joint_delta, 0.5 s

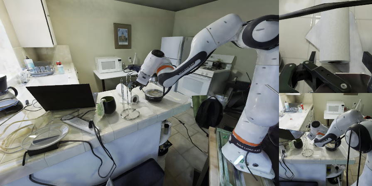R joints -17 9 20 -121 -42 157 -116, 686 26 440, 55 -20 -81, -43 -90 -7, 88. Camera 269 674 771, 46 -79 -42, -86 -51 1

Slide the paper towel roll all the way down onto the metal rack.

R515568475533421521562499
